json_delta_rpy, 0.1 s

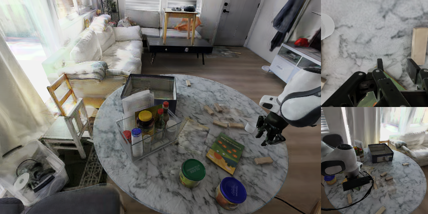R 430 -211 81, 3 -1 -100, -84 55 -3, 41. Camera 380 449 609, 58 -51 -63, -62 -78 6

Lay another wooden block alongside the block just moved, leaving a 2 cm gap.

{"arm": {"position": {"x": 13.1, "y": -6.0, "z": 0.4}, "rotation": {"roll": 0.0, "pitch": -0.1, "yaw": -0.8}, "grip": 0.55}}
